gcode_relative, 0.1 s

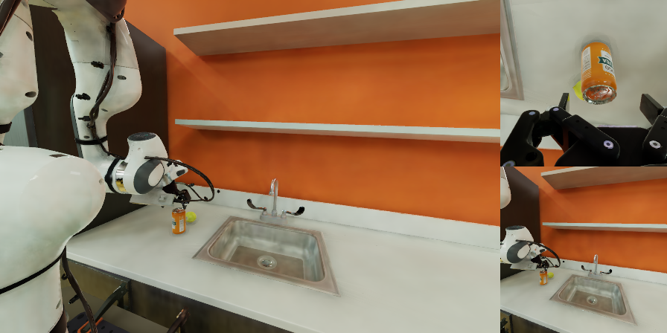R 472 119 247, 53 13 -84, -24 97 0, 87. Camera -94 -348 539, 95 25 -15, 27 -96 5

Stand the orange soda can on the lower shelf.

G91 G1 X6.9 Y2.0 Z-11.0
